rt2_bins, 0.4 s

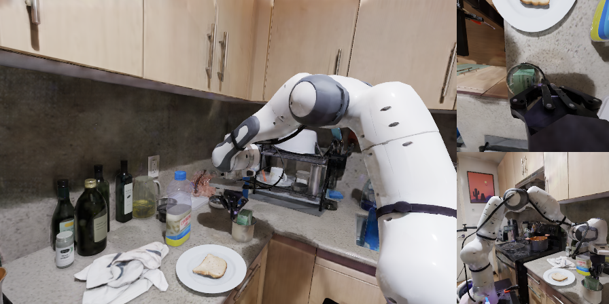R 572 -278 80, -8 -1 -100, 97 21 -8, 5. Camera 92 448 502, 58 -80 -17, -80 -60 8

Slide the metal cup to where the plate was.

0 129 128 128 128 128 128 255
